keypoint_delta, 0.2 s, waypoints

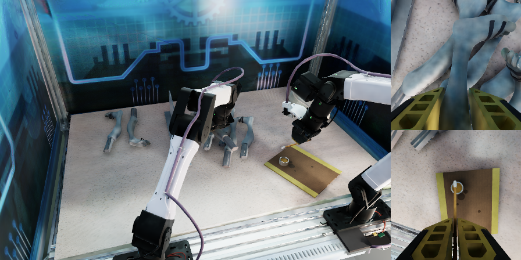R 340 614 761, -16 97 21, 79 -1 62, 3. L 74 702 943, -18 89 43, 91 -1 42, 28. Camera 751, 0 60 80, 100 -1 0

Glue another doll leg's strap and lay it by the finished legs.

R502511497512502491505503484 L503508504462492499514491521
